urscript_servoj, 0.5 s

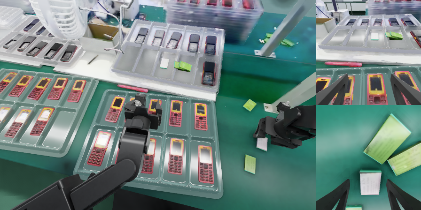R joints -38 69 77 -114 -113 -61 29, 369 -368 23, 1 0 -100, -41 -91 0, 59. L joints 2 -19 -56 112 3 49 -26, 475 60 110, 95 -16 -26, -16 -99 -1, 69. Torso joints 51. Base. Camera 217 26 529, 50 0 -86, 0 -100 0
servoj([-0.6602, 1.2027, 1.3523, -1.9920, -1.9792, -1.0672, 0.5124]) # right
rq_move(104) # right
servoj([0.0337, -0.3275, -0.9786, 1.9531, 0.0588, 0.8530, -0.4586]) # left
rq_move(78) # left
set_torso([0.051])
set_base([0.000, 0.000, 0.0000])

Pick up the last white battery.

servoj([-0.6553, 1.2000, 1.3523, -1.9830, -1.9835, -1.0652, 0.5106]) # right
rq_move(102) # right
rq_move(76) # left
